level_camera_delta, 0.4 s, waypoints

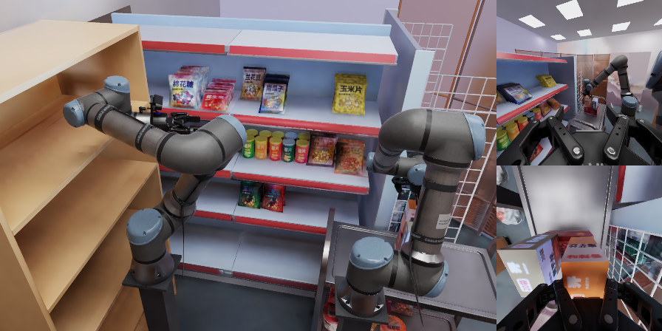R 719 995 1194, 26 96 -7, 26 0 96, 67. L -165 579 1164, 98 11 16, 16 0 -99, 88. Camera 1272, 0 54 84, 100 0 0

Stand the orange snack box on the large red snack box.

R500507500500500500460 L500500500500500500499
